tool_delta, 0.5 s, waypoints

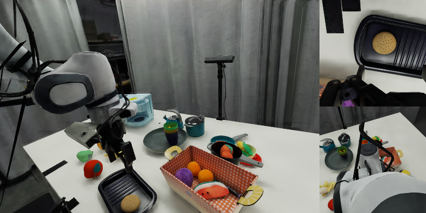R -173 319 411, 0 100 0, -74 0 67, 88. Camera 486, -5 32 95, 99 15 0

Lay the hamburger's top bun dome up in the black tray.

done
